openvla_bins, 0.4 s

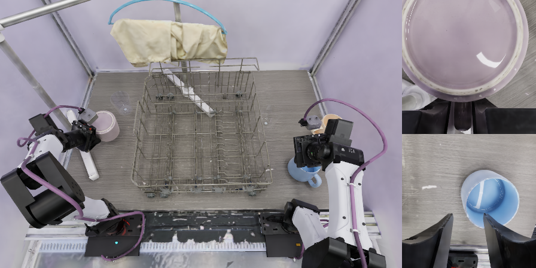R 357 86 780, 0 -3 100, 99 -14 0, 44. L -411 17 873, 36 -27 89, 84 51 -19, 16. Camera 856, -1 -50 -87

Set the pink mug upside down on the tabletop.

128 128 128 128 128 128 127 127 129 129 127 127 130 0
